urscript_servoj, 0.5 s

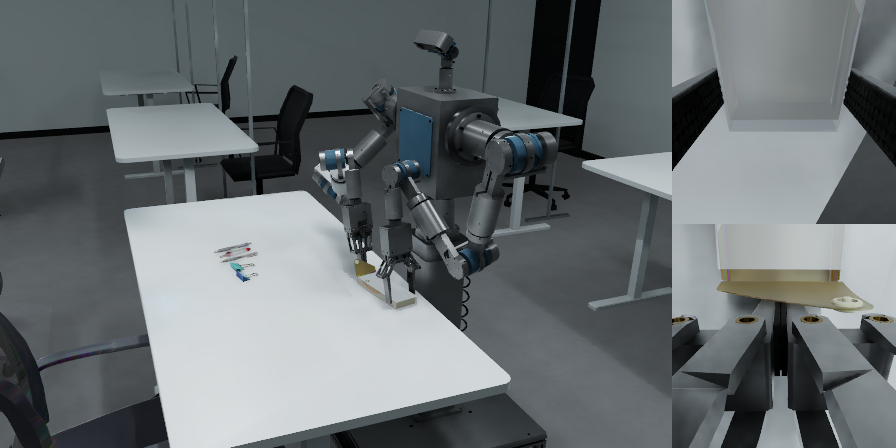R joints 138 -89 -136 -101 52 118 -32, 231 -37 26, -5 21 -98, 98 20 0, 0. L joints -86 -110 165 -118 16 145 15, 194 152 20, -4 16 -99, -98 -19 1, 73. Camera 951 1673 861, -32 -88 -34, -94 35 0
servoj([2.4004, -1.5563, -2.3738, -1.7637, 0.9103, 2.0618, -0.5521]) # right
rq_move(255) # right
servoj([-1.5027, -1.9146, 2.8782, -2.0639, 0.2712, 2.5274, 0.2567]) # left
rq_move(55) # left

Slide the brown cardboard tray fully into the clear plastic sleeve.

servoj([2.3966, -1.5606, -2.3755, -1.7627, 0.9074, 2.0516, -0.5516]) # right
rq_move(78) # left
